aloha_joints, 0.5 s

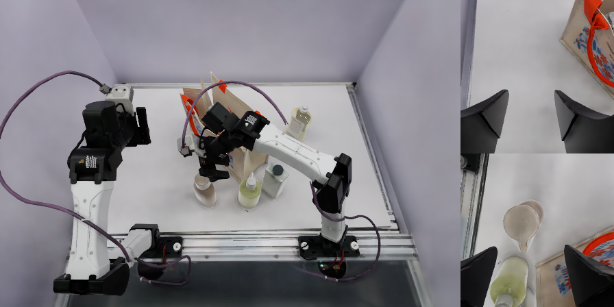R joints 57 111 114 -63 -26 -40, 202 104 224, -14 62 -78, 97 24 2, 82. L joints -2 56 82 -56 -2 -1, 268 308 344, 85 2 -52, 2 -100 0, 57. Camera -168 39 961, 50 0 -87, -1 -100 0
[-0.031, 0.983, 1.424, -0.977, -0.041, -0.022, 0.67, 0.990, 1.932, 1.988, -1.091, -0.456, -0.703, 0.96]

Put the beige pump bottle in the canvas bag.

[-0.031, 0.983, 1.422, -0.977, -0.041, -0.022, 0.67, 1.003, 1.957, 1.999, -1.115, -0.485, -0.718, 0.96]
